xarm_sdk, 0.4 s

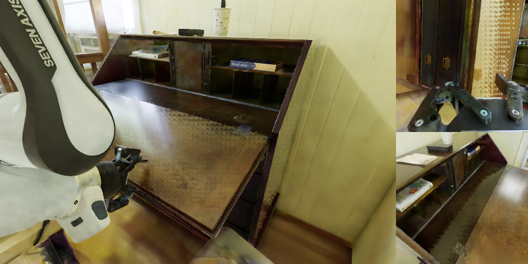R 225 -348 -50, 83 18 -53, 52 10 85, 71. Camera -9 -693 285, 72 50 -47, 57 -82 1
arm.set_servo_cartesian([225.4, -347.6, -50.5, 122.1, -0.9, 102.0])
arm.set_gripper_position(685)

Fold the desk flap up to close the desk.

arm.set_servo_cartesian([225.0, -348.3, -55.7, 122.2, -0.4, 102.1])
arm.set_gripper_position(684)
